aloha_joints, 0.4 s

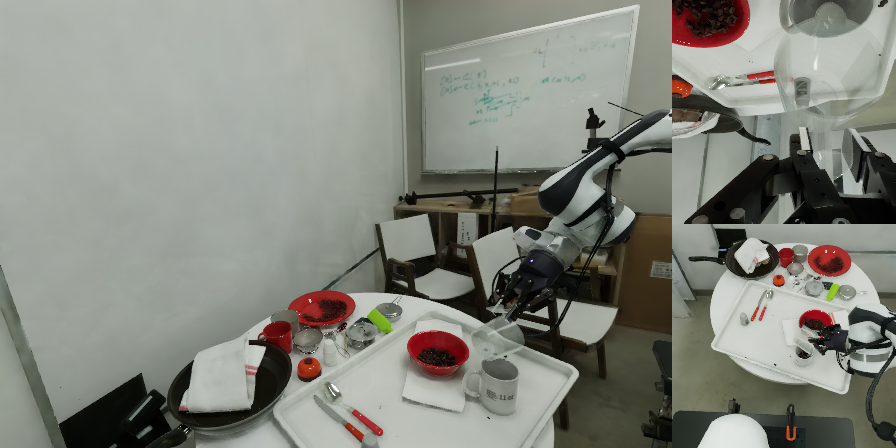R joints -98 49 54 -132 20 146 -125, 457 -186 231, 43 67 -61, -84 54 0, 27. Camera 385 552 639, 55 -79 -26, -83 -55 -7
[-1.717, 0.856, 0.948, -2.306, 0.356, 2.541, -2.182, 0.32]

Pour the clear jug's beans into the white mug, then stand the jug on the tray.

[-1.495, 0.563, 0.830, -2.365, 0.338, 2.699, -1.835, 0.00]
